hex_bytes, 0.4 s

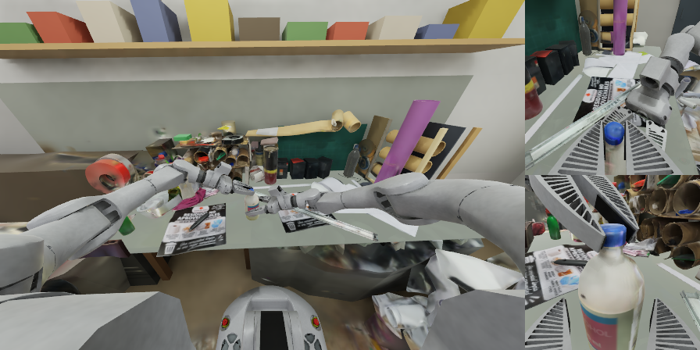R -65 565 614, -85 41 34, 37 0 93, 118. L -67 461 615, 83 50 24, 27 0 -96, 29. Base. Camera 651, -1 51 86, 100 2 0

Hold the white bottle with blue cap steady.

80080285F80080080000D800800800800800800FFF800800800
